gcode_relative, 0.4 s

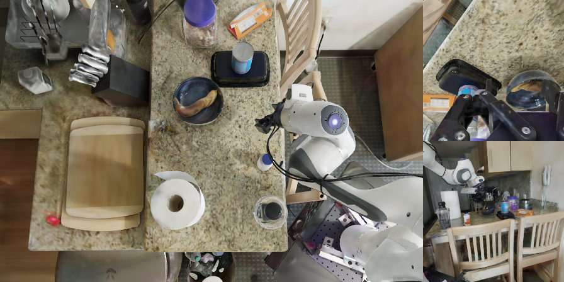R 572 -99 183, 45 -6 -89, 18 98 3, 71. Camera 502 263 1253, 14 -17 -98, -79 -61 -1

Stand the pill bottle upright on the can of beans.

G91 G1 X-36.4 Y27.0 Z-5.7 A-0.3 B-1.6 C1.3 S71.7
